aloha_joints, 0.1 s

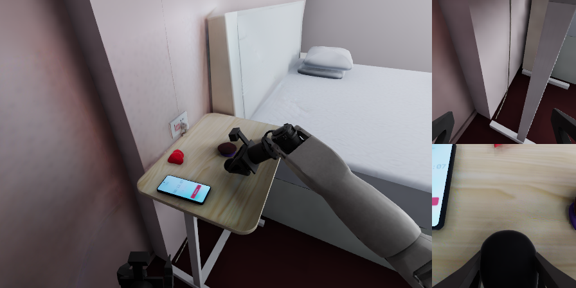R joints -46 -28 43 87 -15 -51 51, 694 3 46, 28 67 -69, 92 -39 -1, 43. L joints -30 3 2 -126 3 26 0, 453 236 -95, 94 -1 -33, -1 -100 0, 89. Torso joints -590. Base. Camera 153 58 520, 81 0 -58, 0 -100 0
[-0.524, 0.050, 0.030, -2.207, 0.056, 0.448, 0.001, 0.99, -0.811, -0.481, 0.746, 1.515, -0.260, -0.889, 0.886, 0.48, -0.590, 0.000, 0.000, 0.000]

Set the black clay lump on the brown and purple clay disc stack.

[-0.524, 0.050, 0.030, -2.207, 0.056, 0.448, 0.001, 0.99, -0.879, -0.453, 0.745, 1.427, -0.258, -0.892, 0.893, 0.42, -0.590, 0.000, 0.000, -0.001]
